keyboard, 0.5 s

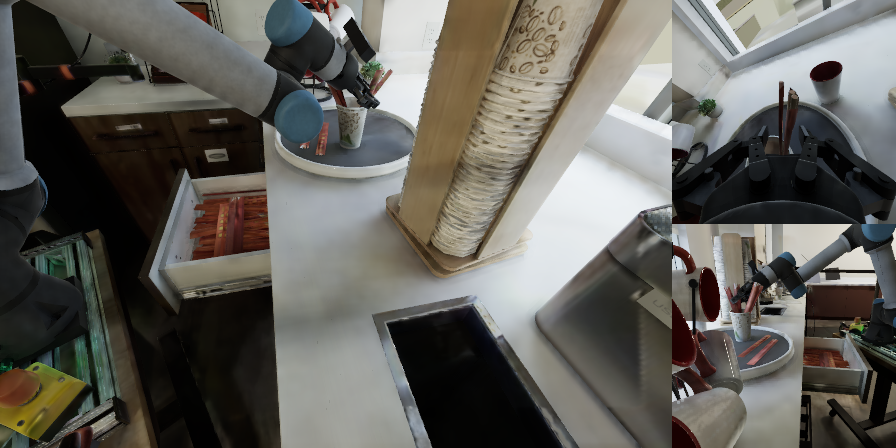R 91 228 725, 61 57 55, 37 41 -84, 47. Camera 403, 2 68 73, 100 -2 0

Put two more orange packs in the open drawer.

> a1 x4
